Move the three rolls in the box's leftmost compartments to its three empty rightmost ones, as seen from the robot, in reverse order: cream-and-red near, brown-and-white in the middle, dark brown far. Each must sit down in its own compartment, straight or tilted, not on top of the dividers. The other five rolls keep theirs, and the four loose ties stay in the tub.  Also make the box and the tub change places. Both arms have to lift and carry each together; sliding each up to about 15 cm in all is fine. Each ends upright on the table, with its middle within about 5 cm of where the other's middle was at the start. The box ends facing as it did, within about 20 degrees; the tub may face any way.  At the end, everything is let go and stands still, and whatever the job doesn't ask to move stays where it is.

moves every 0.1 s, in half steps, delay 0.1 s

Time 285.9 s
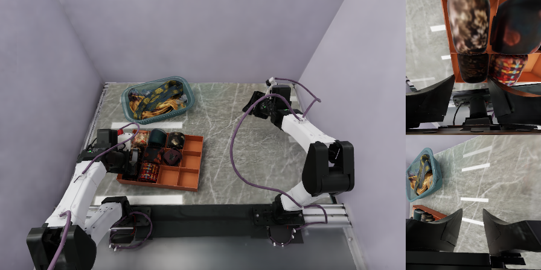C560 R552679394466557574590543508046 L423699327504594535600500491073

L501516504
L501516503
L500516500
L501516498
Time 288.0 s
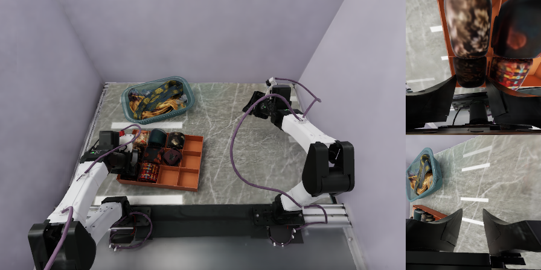C560 R552679394466557574590543508046 L423702327504593536600500491064

L499518497
L499520497
L499522497
L501522496
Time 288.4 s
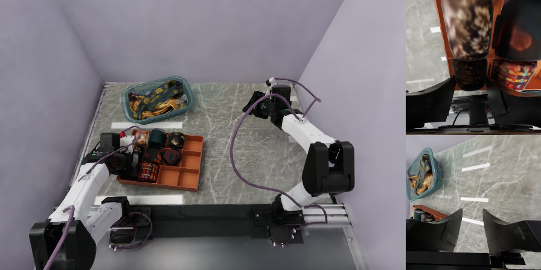C560 R552679394466557574590543508046 L423704327503593537600500491065

L501520498
L501518498
L501514498496500501476
L501512496496500501476
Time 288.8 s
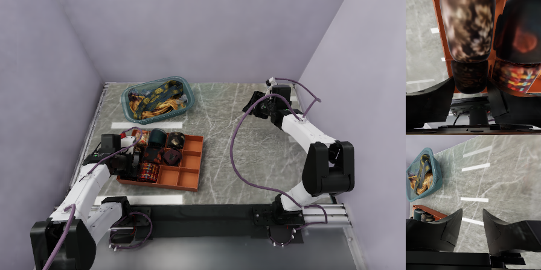C560 R552679394466557574590543508046 L423706327503593537600500491064

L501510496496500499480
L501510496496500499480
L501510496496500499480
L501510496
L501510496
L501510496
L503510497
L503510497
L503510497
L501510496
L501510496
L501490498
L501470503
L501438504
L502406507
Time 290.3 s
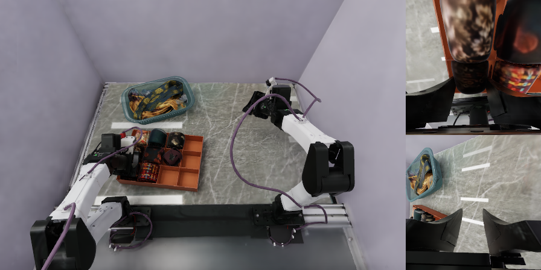C560 R552679394466557574590543508046 L423705327503593536600500491062

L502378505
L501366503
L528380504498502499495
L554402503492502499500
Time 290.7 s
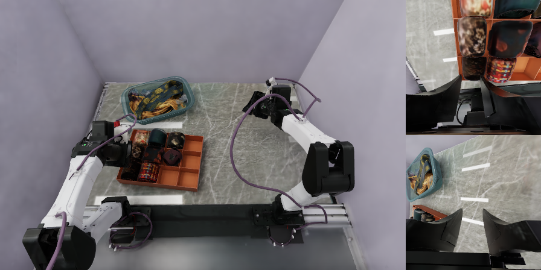C560 R552679394466557574590543508046 L422687331503591540600501491042

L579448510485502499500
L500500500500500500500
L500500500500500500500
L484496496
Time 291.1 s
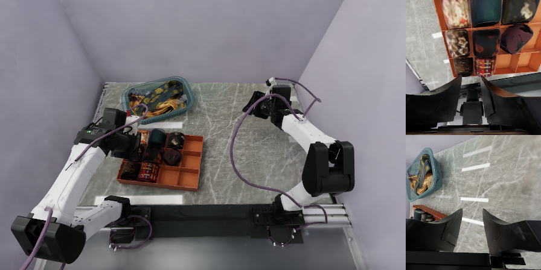C560 R552679394466557574590543508046 L430680333505593537599500486042

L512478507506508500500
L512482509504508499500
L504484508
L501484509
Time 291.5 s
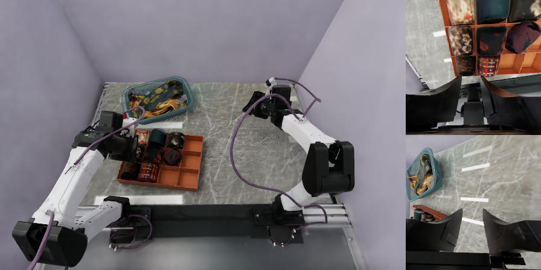C560 R552679394466557574590543508046 L430680332505592538599501486042

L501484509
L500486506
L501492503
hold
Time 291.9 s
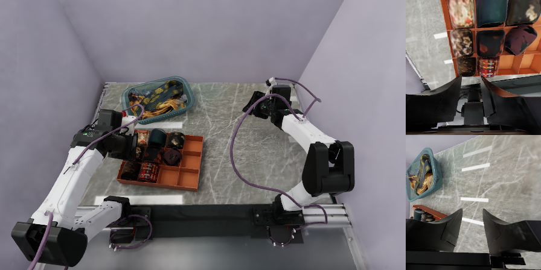C560 R552679394466557574590543508046 L430678334505592540599501485042

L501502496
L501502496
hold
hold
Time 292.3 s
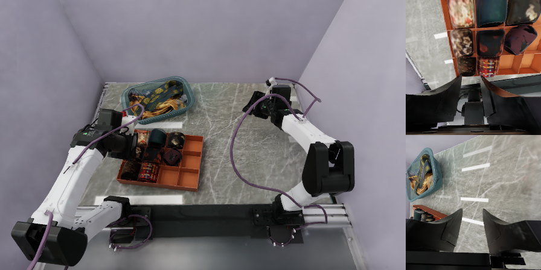C560 R552679394466557574590543508046 L430678334505592539599501485042

hold
hold
L494512494500498500532
L487524489498498499532
L474550478498496499523
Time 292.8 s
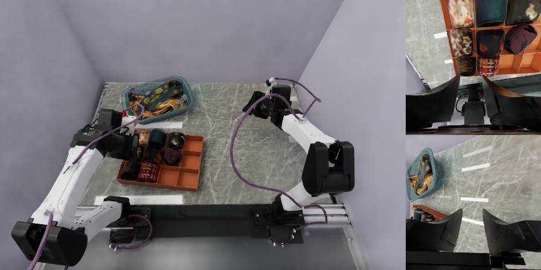C560 R552679394466557574590543508046 L430679333505592539599501485061

L465566472
L471558479500496500500
L483550494
L492544504507502498500
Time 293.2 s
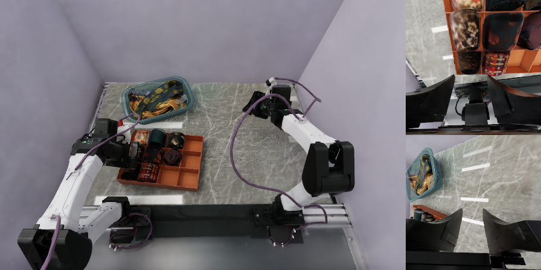C560 R552679394466557574590543508046 L425687328504594535599500488073

L494548504507502498500
L494540504507500498500
L495532507508500501500
L497528509508500501500
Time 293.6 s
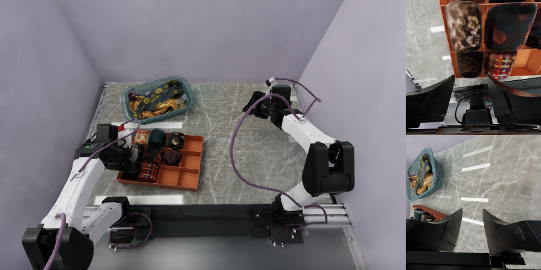C560 R552679394466557574590543508046 L425693327505594535599499487073

L497526508506500500500
L497520508506500500500
L497520509
L498522510
